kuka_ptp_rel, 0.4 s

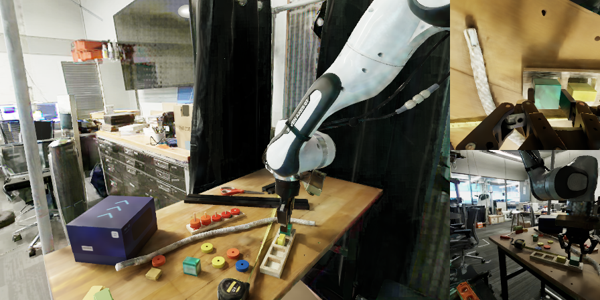R joints -17 7 1 -141 1 149 -37, 468 -132 40, 1 -1 -100, -34 94 -1, 32. Camera 93 461 471, 71 -65 -25, -68 -73 -5

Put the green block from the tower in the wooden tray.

PTP_REL {A1 0.00, A2 0.51, A3 0.02, A4 -0.11, A5 0.00, A6 0.60, A7 0.01}
GRIP(0.0)
